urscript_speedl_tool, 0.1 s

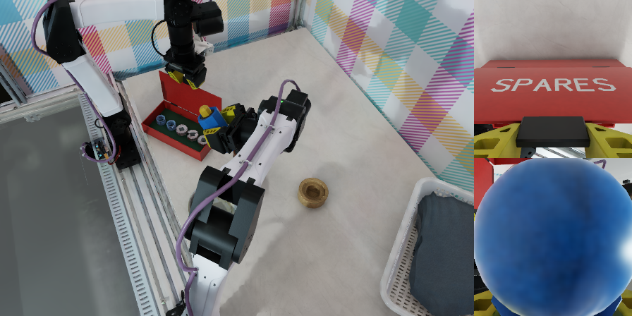R -51 636 514, -83 33 44, -48 -3 -88, 50. L -134 699 714, -1 100 -1, 86 0 -51, 40. Camera 865, 0 83 56, 100 0 0

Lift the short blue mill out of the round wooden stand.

speedl(in_tool([0.000, 0.000, 0.000, 0.00, 0.00, 0.00]), a=5) # right
rq_move(150) # right
speedl(in_tool([0.029, -0.002, 0.005, -0.01, -0.03, 0.05]), a=5) # left
rq_move(158) # left
